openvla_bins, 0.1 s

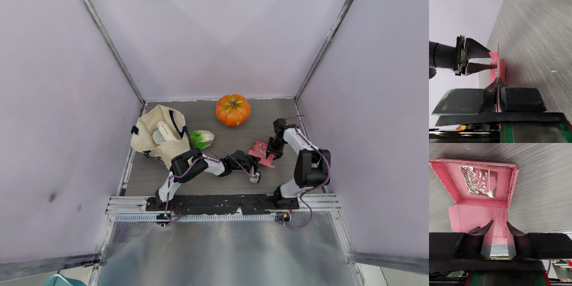R 322 81 970, 0 45 89, 94 31 -15, 29. L 254 97 961, 95 2 31, -19 84 51, 1. Camera 951, -3 -50 -87

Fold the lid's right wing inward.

127 128 128 124 134 117 82 128 128 128 128 128 128 0
